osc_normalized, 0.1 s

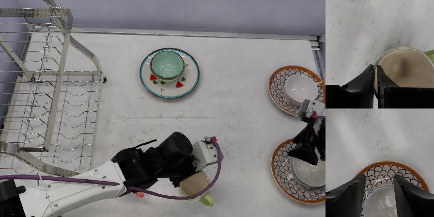R 255 -339 150, 27 67 -70, 86 -49 -13, 42. L 186 -58 129, 23 -70 -68, -94 -34 3, 6. Camera -9 25 908, 43 0 -90, 3 -100 1

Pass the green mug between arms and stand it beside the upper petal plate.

[-0.002, 0.077, 0.007, 0.043, -0.029, 0.024, 0.05, 0.080, -0.017, 0.010, 0.002, 0.001, 0.052, 1.00]
